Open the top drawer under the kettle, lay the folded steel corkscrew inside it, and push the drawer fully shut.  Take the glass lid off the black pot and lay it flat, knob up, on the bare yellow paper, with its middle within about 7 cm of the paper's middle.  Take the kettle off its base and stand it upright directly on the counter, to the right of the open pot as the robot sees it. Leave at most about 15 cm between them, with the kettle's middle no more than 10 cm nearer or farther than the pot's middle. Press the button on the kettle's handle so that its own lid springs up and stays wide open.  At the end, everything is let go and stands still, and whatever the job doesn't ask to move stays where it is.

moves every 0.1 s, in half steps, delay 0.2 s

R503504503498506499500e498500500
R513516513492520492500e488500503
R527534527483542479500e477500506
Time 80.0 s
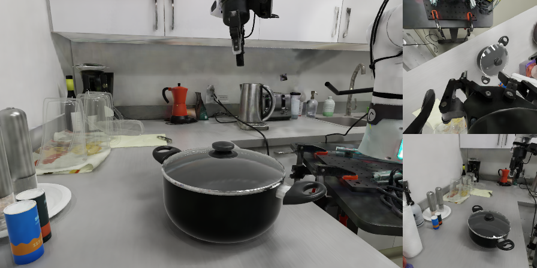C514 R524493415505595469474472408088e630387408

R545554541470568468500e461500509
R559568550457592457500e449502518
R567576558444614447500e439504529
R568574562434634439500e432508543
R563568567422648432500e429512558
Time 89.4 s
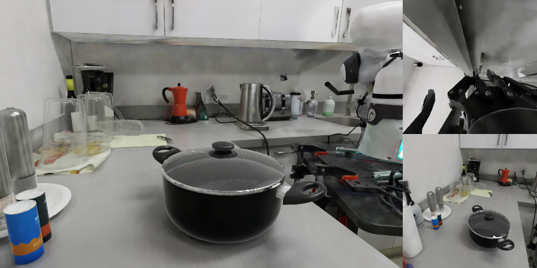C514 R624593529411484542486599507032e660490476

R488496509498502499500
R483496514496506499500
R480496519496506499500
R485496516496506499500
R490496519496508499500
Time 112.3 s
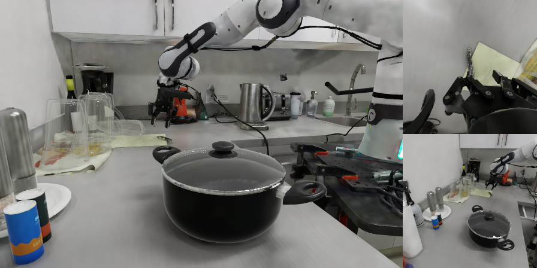C514 R453557508481598496419482444062e560454449

R527518512517484477500e489524488
R522514507512490481500e491518490
R521512503508494484500
R519510502507496486500
R519512502507498486500
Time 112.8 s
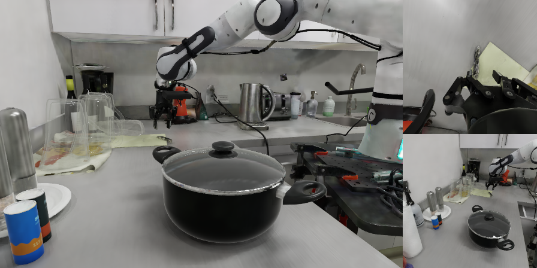C514 R455558510489599502425494434062e559458448

R520512499507498486500
R514510497505500488500
R508506498504502493500
R504502499
hold
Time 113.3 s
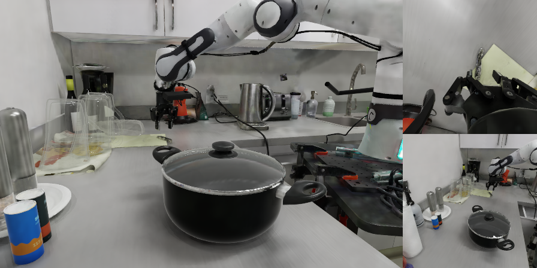C514 R457560510495600505427499432062e558459447

hold
hold
hold
hold
hold
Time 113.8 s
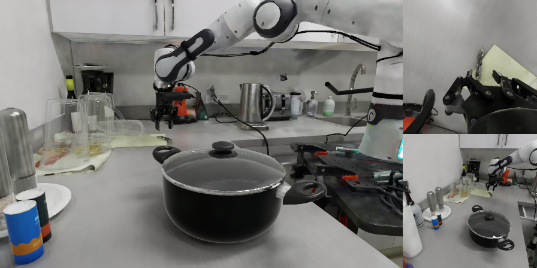C514 R457560510496600506426501433062e558460446

R502516501498498500492
R502530501498496500492
R503536503498494500500
R499538504499494502500
R495534505500494502500
R493528506501494504500
R491522506501494504500
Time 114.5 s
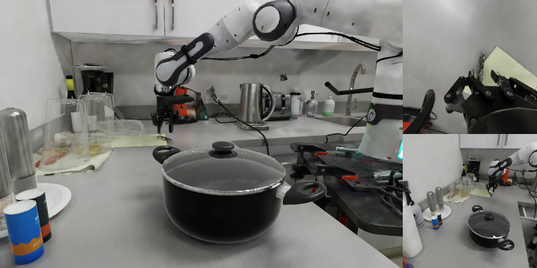C514 R458564510497600505426502433054e557462447

R491520506501494504500
R489520507501494506500
R489522507499494504500
R491522506499494504500
R491516506499494504500
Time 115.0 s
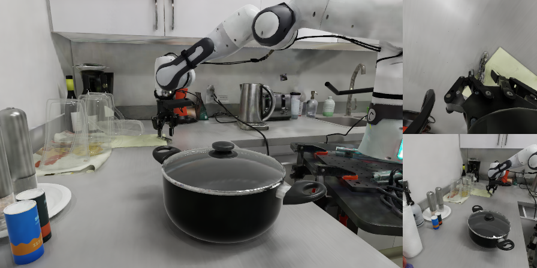C514 R458568510498600505426502432054e557465447

R493510506499494504500
R493504504499494504460
R493502504499494504460
R493502504499496504460
R495504503499496504460
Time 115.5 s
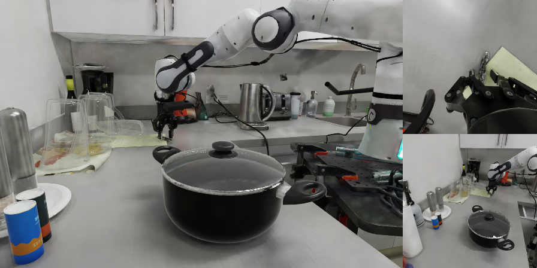C514 R458570511497600506427502432046e557468447

R494504501499496504469
R494504499499498504479
R496504499499498502480
R498504499500500502480
R498504499
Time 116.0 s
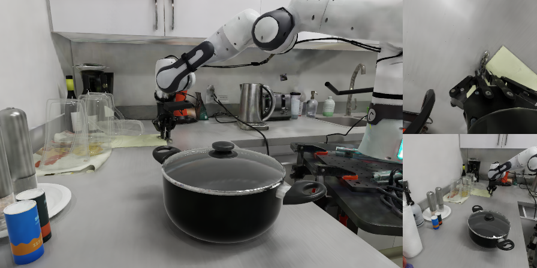C514 R458570511496600505428501431021e557468447

R500504498
R501504496
R501504496
R501504496
R503504495
R503504495
R503504495
R503504495
R503504495
R503502497
R503502497
R503502497
R503502497
